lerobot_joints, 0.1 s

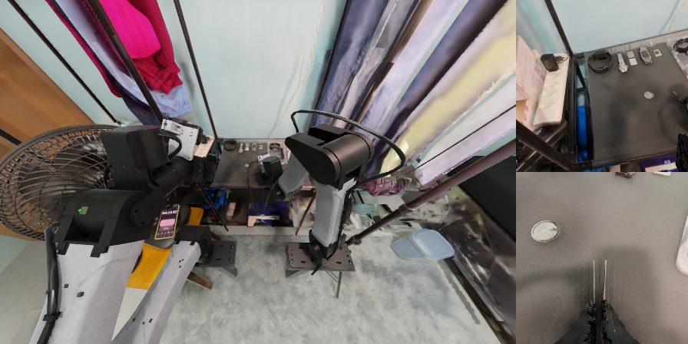R joints 31 109 28 48 5 4, 360 3 20, 77 34 -53, 41 -91 1, 6. L joints -2 23 46 -48 0 12, 202 181 280, 90 -4 -43, -13 -97 -19, 94. Camera -96 -4 564, 64 3 -77, 3 -100 -2
{"right_j1.pos": 30.8, "right_j2.pos": 108.6, "right_j3.pos": 28.2, "right_j4.pos": 48.1, "right_j5.pos": 5.3, "right_j6.pos": 3.6, "right_grip.pos": 7, "left_j1.pos": -2.0, "left_j2.pos": 23.4, "left_j3.pos": 45.9, "left_j4.pos": -47.7, "left_j5.pos": 0.3, "left_j6.pos": 11.8, "left_grip.pos": 100}

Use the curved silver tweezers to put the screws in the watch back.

{"right_j1.pos": 30.6, "right_j2.pos": 109.9, "right_j3.pos": 26.9, "right_j4.pos": 52.5, "right_j5.pos": 5.1, "right_j6.pos": 3.7, "right_grip.pos": 7, "left_j1.pos": -2.0, "left_j2.pos": 23.4, "left_j3.pos": 45.9, "left_j4.pos": -47.7, "left_j5.pos": 0.3, "left_j6.pos": 11.8, "left_grip.pos": 100}
